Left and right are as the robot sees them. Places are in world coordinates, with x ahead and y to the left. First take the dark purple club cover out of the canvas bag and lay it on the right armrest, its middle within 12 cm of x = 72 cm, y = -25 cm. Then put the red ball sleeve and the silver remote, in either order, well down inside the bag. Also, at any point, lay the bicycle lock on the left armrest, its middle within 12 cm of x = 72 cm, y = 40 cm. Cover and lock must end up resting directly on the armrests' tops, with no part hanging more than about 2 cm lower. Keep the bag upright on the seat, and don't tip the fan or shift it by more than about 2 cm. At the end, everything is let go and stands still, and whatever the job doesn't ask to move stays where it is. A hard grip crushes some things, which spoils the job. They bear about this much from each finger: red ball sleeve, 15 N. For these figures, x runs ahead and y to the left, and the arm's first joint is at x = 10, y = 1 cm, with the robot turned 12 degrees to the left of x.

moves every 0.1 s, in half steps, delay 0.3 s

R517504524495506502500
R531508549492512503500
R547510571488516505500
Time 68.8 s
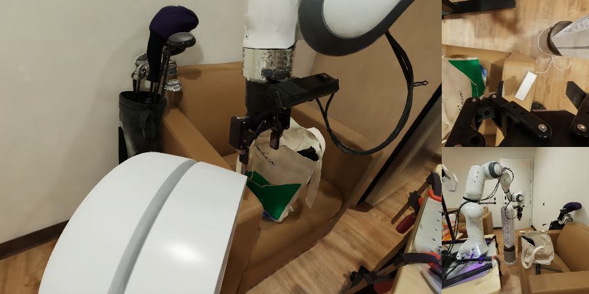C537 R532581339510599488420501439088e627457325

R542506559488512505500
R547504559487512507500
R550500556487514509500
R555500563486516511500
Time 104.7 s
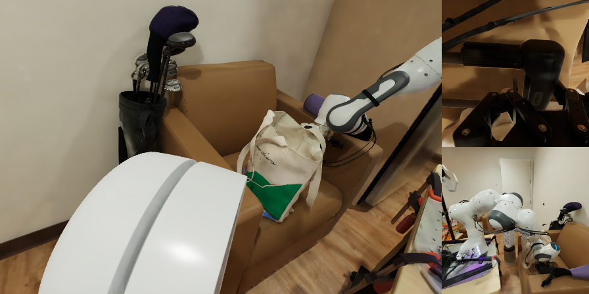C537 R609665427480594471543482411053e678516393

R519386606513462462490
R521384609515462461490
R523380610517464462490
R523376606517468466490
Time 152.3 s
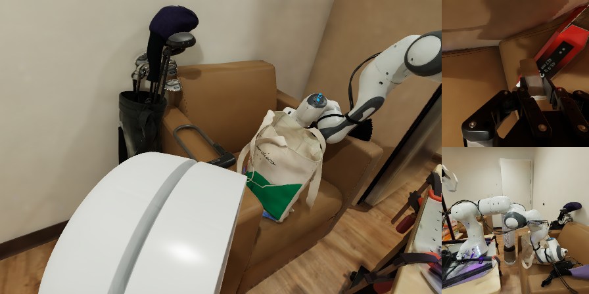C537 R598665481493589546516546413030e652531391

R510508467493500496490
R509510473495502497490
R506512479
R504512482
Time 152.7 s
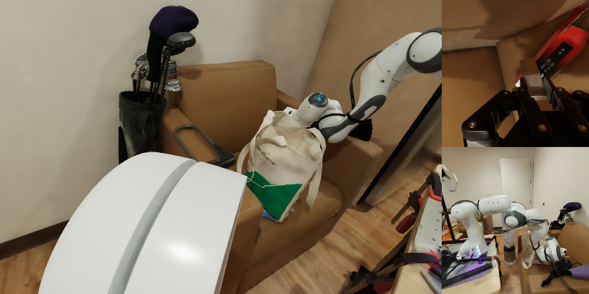C537 R599664480493589544517545412030e652529392

R503512486
R502514487
R502514487
R501514489
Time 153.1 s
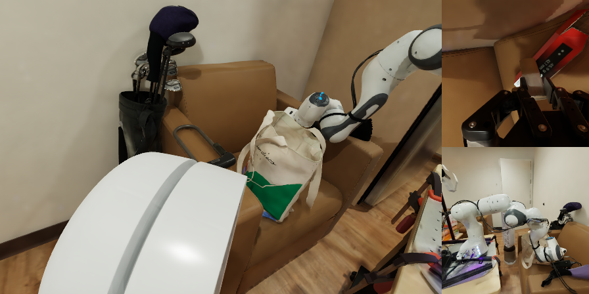C537 R599664478494590543517544412030e653527392

R503514490
R500500496498508504490
R499488502498514508490
R497478510497526514490
R492468521499532520490
R487466531500538522490
R484464541502540523490
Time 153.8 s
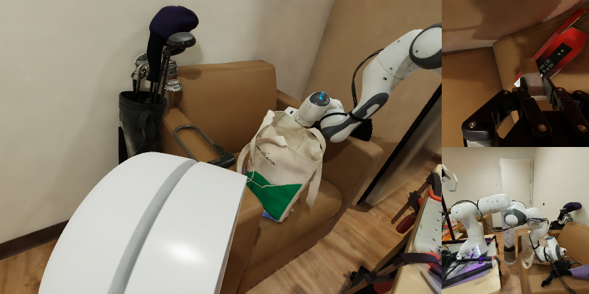C537 R600664477494590543514543411030e653526392

R479470550504540524490
R479478556505540525490
R474490561510532521490
R472500564512522517490
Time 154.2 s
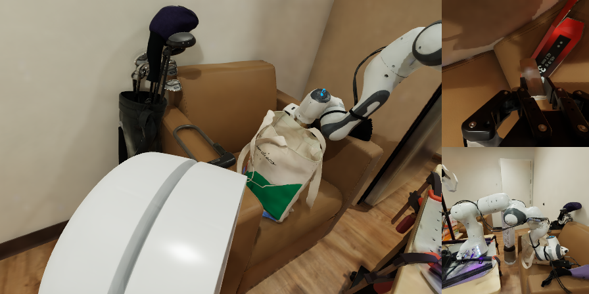C537 R598661478492590542495542409030e654525392

R470516561513508511490
R468528555515496505490
R470526547514494503490
R471524544513486500490
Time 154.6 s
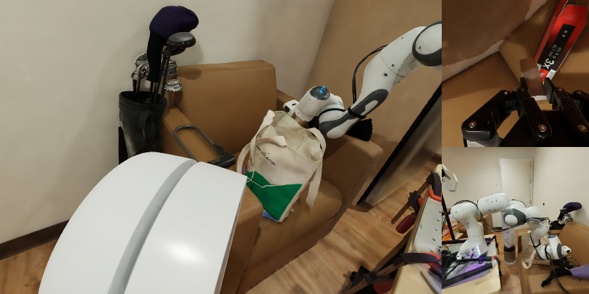C537 R597659482491590544480541411030e654526392

R475520541514482498490
R477516542515480496490
R479510541514484498490
R479510538513482497490
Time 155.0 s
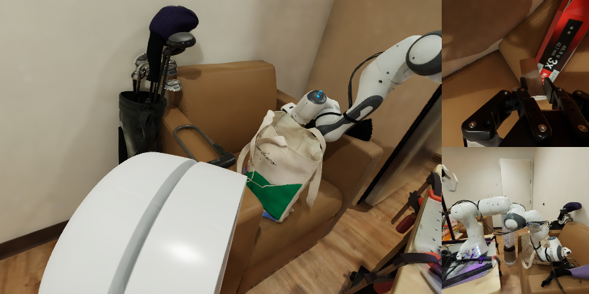C537 R595663484490589545482543411030e653532392

R479512537513480496490
R479514534513478496490
R481512533513484497490
R483506534512488499490
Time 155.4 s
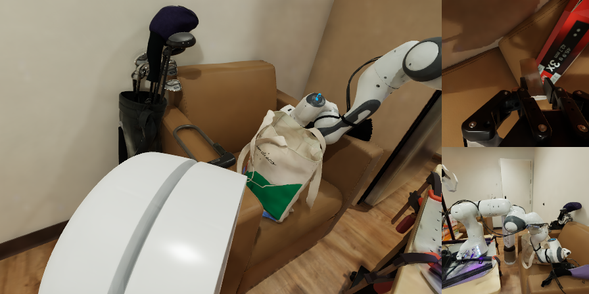C537 R595666484489588545491545411030e653536391

R483500534511492501490
R483496534510494503490
R484494532510496503490
R487496531510498503490e487528491
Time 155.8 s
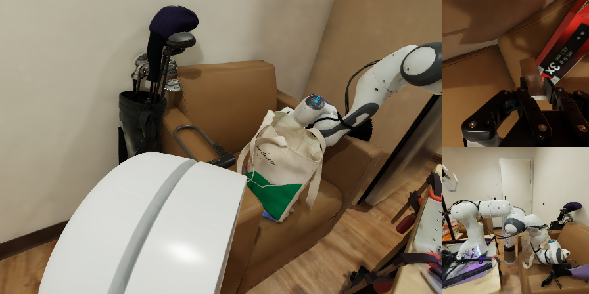C537 R594668484489588546498546411030e653538391

R488494532510498503490
R492488534510500503490
R495484533508500502490
R498480530506502501490
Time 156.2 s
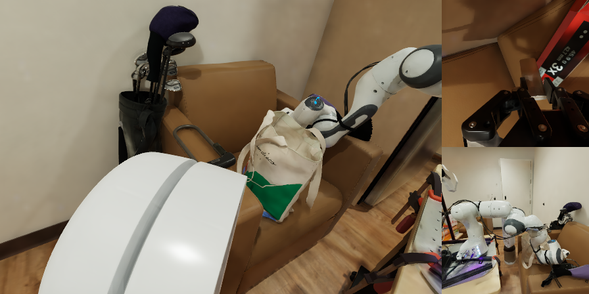C537 R593669484488588546500546411030e652540390

R502482523
R502486514
R503494504
hold
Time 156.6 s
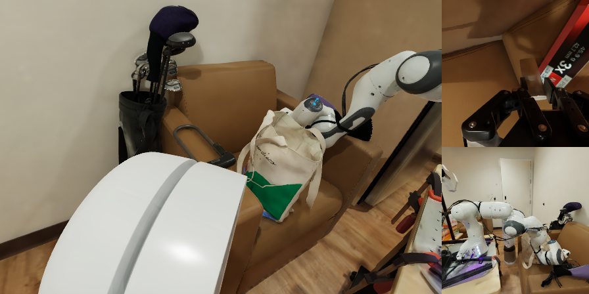C537 R592668487487586549499549413030e651543389

R503500495
R503500495
R501500494
R501500494
R501500494
R503500495
R502500496
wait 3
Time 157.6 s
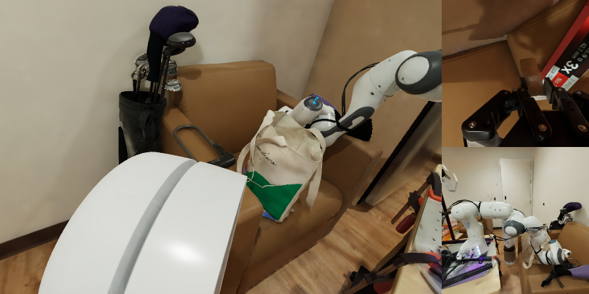C537 R592668489487586550499550413030e651543389

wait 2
R499498493498502504490
R497498487496504507490
R499500488496504507490
R500500487496508509490
R499500484495512511490
R499498488496512509490
R500496487495514511490
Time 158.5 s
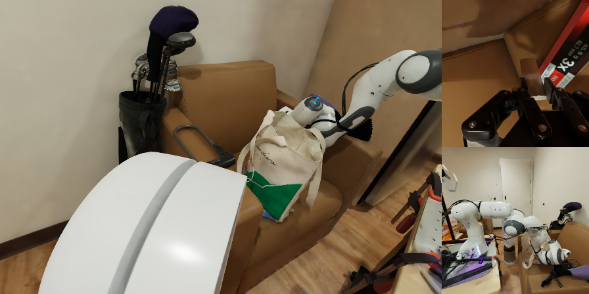C537 R591668487486586549498549413030e651542389

R499494484494516513490
R500494487495514511490
R503494486495514511490
R502494483495514511490
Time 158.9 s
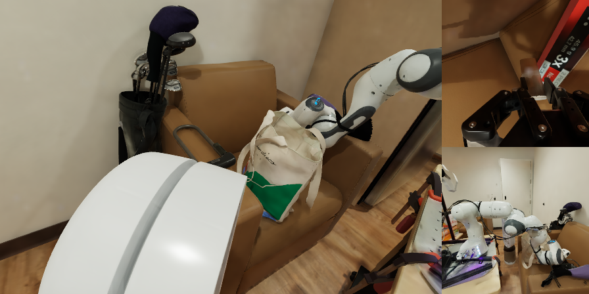C537 R591668485484587547493547412030e651541390

R503494486496512509490
R501494485496512509490
R500492482496510509490e492478503
R501494485496508507490
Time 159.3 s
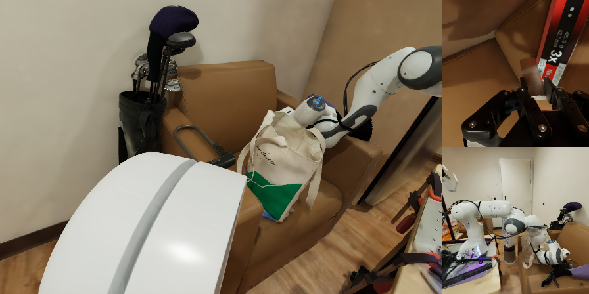C537 R590667483483587546486544411030e651539390

R502494483495508506490
R498494481495510506490
R496494482495508506490
R496494480495508506490
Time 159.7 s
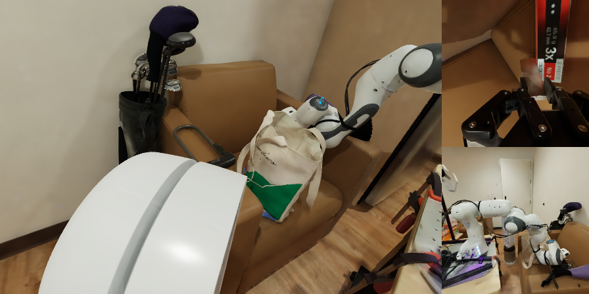C537 R591667481481587545481541411030e651538390

R497494479494510508490
R498494481495508506490
R501494480495508506490
R501494480495508506490
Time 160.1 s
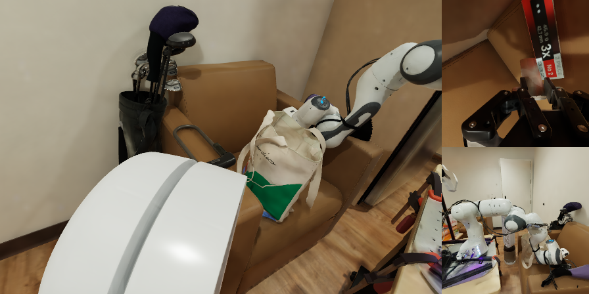C537 R590666479479588543478539411030e651536391

R502496483495508506490
R503494481494506504490
R504494479494506504490
R503494481494506504490
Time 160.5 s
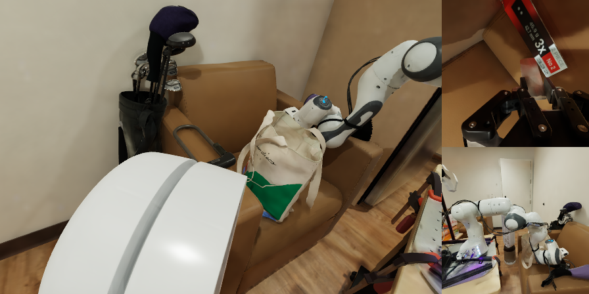C537 R590666477478588542474536410030e652534391

R503494481494506504490
R504494482494506504490
R502494483494506504490
R502492483494506504490
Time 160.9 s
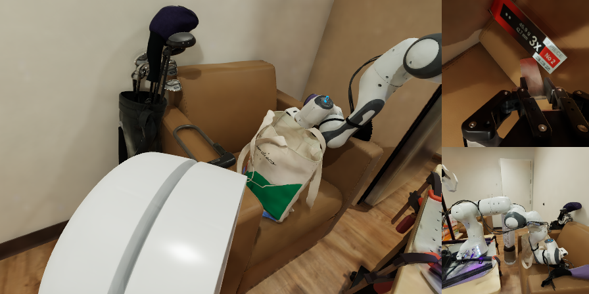C537 R591665475478589540473534410030e652532391

R501492480493506505490
R500492482494506504490
R502492483494504504490e505482503
R503492481495502502490
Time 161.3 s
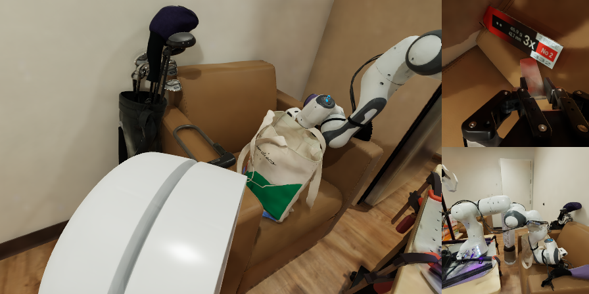C537 R592665473478590538472532409030e653530392

R501492485
R504492484496494498490
R506492483496490498490
R507494486496490498490
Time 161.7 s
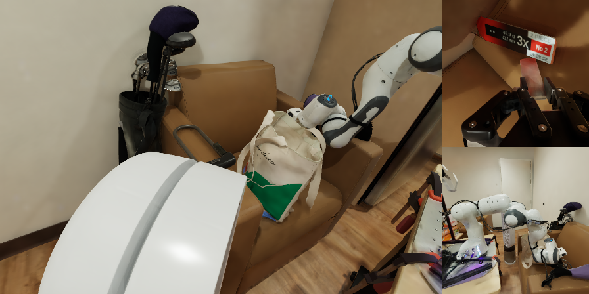C537 R593665470478591536470529409030e653528392

R507494486497486496490
R507494486498482495490
R504494487498484495490
R502494492498490495490
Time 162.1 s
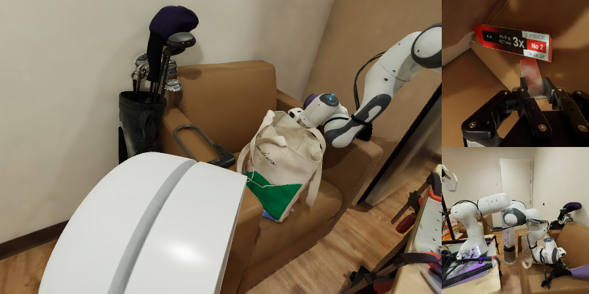C537 R594664468478591534474528408030e655526392

R500496496498496495490
hold
hold
hold
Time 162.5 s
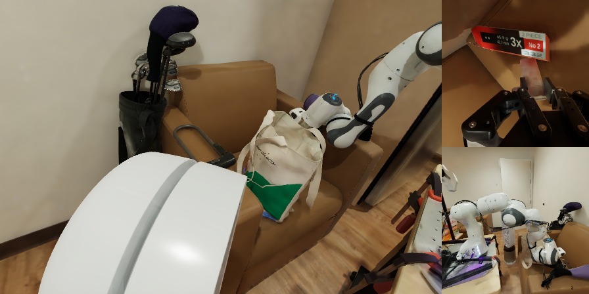C537 R595664467476592532480528406030e657525393

hold
hold
hold
hold
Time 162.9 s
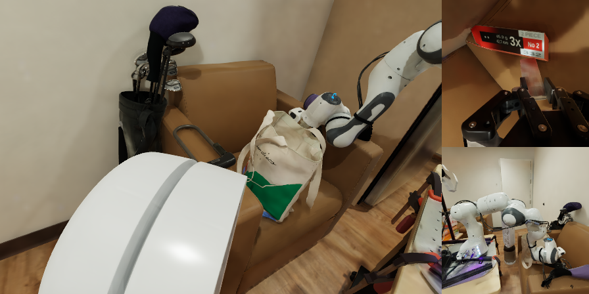C537 R595663466477592532481528406030e657524393

hold
hold
hold
hold
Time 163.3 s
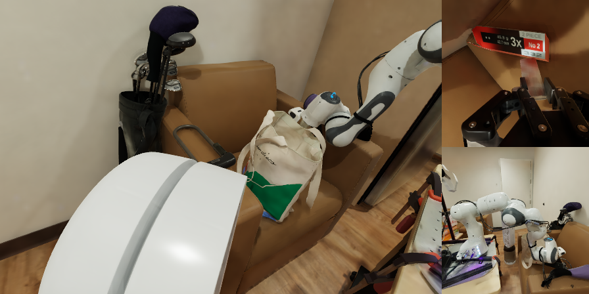C537 R595663466478592531481528406030e658524393

R496482500502490496490
R494464499504482493490
R497452496506472487490
R504448496506466483490
R514454489505462480490
R522460487504462479490
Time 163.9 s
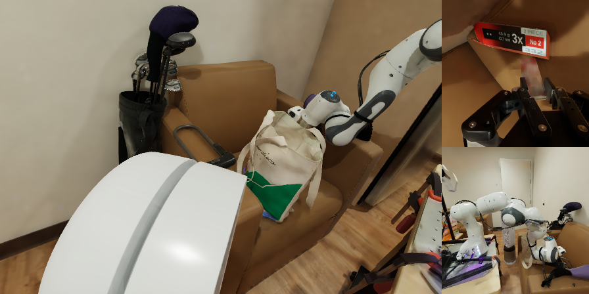C537 R594661467478592531487529405030e658522393

R530470481504460479490
R533478479502460479490
R538486474503460477490
R540490473504462478490
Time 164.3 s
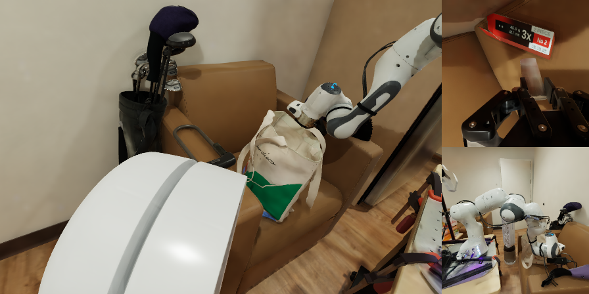C537 R595655466481593530508532406030e661516393

R545498473504462478490
R548502475504460478490
R553512479506462479490
R555518485506464479490
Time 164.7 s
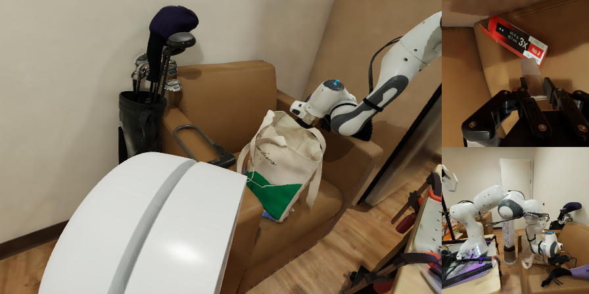C537 R600653462486595527530530410030e663512393

R550526494507472481490
R541530503506476483490
R530532513507484486490
R519536521505492489490
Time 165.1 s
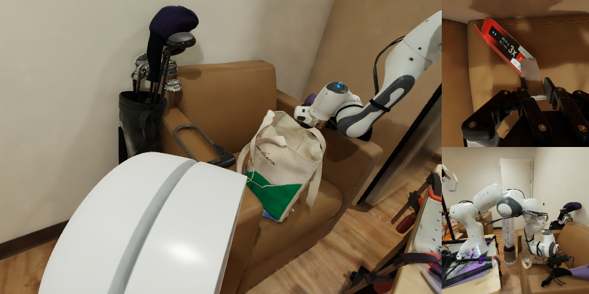C537 R607656458491596526549527417030e664510392

R507542526508500493490
R499544533508506497490
R489544539509510500490
R482542540511514505490
